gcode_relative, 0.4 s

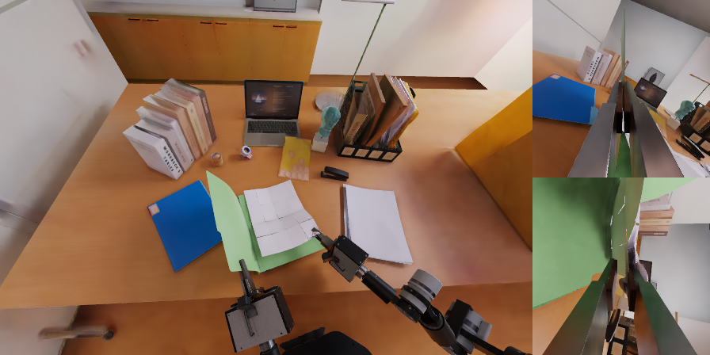R 620 -37 102, 89 38 -27, 25 10 96, 9. L 572 225 201, 99 11 11, 5 -88 47, 1. Base. Camera 482 208 745, 52 -19 -83, -28 -96 4

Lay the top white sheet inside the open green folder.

T1 G91 G1 X-9.0 Y0.0 Z-13.2 A-0.6 B1.5 C0.0 S4.1
T2 G91 G1 X0.0 Y0.0 Z0.0 A0.0 B0.0 C0.0 S0.0
